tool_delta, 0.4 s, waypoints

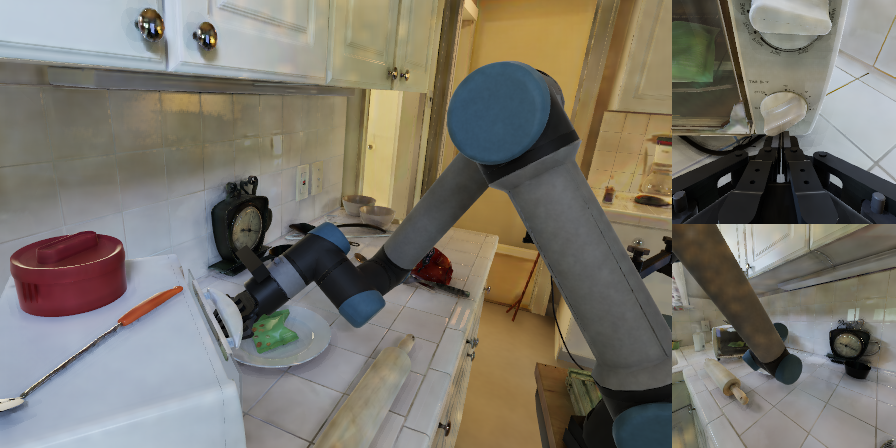R -202 423 617, -74 54 -40, -48 0 88, 1. Camera 469, 2 31 95, 100 -6 0

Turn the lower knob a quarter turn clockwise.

R504491498500499500499
